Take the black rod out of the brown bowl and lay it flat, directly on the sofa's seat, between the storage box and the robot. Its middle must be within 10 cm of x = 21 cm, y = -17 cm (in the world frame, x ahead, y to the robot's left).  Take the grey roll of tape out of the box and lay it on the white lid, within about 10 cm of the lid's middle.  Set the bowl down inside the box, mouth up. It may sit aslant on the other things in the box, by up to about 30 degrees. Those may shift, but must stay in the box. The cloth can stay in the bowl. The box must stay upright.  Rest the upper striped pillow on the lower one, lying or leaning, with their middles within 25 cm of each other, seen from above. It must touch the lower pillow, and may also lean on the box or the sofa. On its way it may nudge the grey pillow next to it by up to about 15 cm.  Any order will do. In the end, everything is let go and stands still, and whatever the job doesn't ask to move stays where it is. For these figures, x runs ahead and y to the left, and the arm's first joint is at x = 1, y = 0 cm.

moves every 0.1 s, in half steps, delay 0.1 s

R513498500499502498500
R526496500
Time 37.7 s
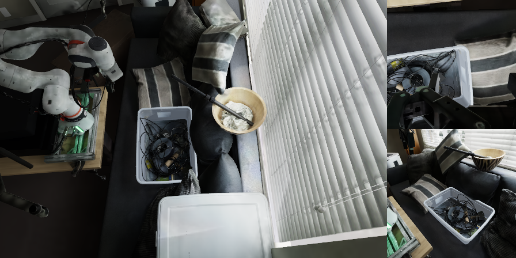C564 R396769453489598516504484599087e285691430

R559488503496506493500
R589482504494508489500
R629476505491512486500
R656472503489516486500
R677470501486518486500
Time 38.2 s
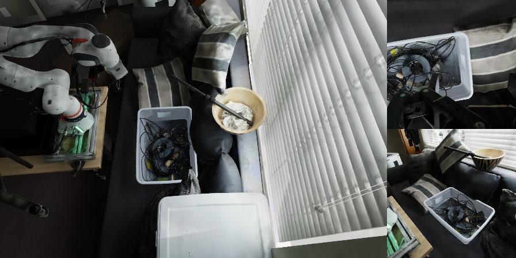C564 R407767454496599516506485599087e292687431

R689470502484520484500
R694470503484520484500
R696470504484520484500
R697476503484520484500
R698482505485520481500
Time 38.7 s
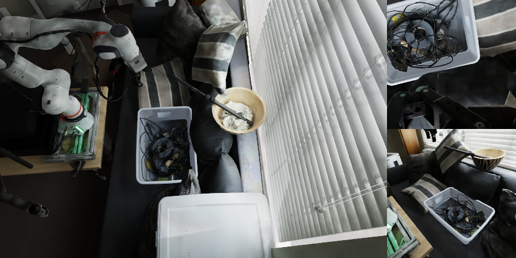C564 R439761455510599508516491598087e314680436

R700498506485520481493
R699514509485522481493
R694536511486522480488
R692552513486522480493
R686566515488520479486
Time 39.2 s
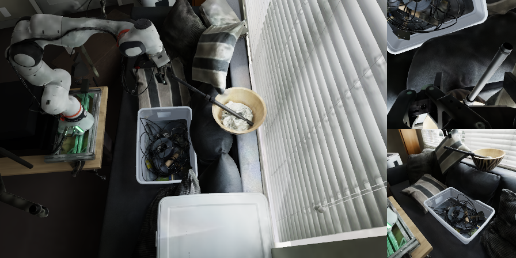C564 R472762457523597497527497596076e340681438

R682574516488520479492
R660570515490518482489
R643564516492516484495
R611544515494512487494
R584526511494510489500
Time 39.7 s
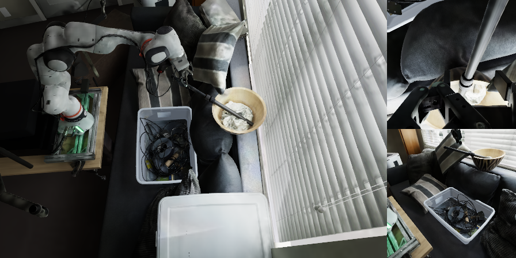C564 R499776459532594488536500593059e364688440

R553508505495508491500
R534496500496506493500
R519492498496504495500
R513492497
R509494495
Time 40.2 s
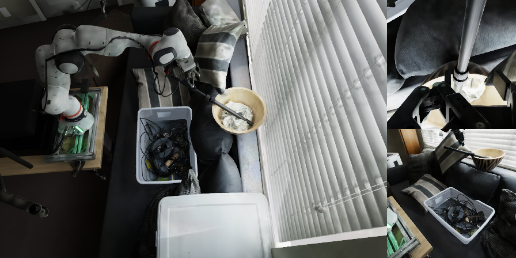C564 R507779460535593486539500592057e372693441

R507496496
R506498498
hold
hold
hold
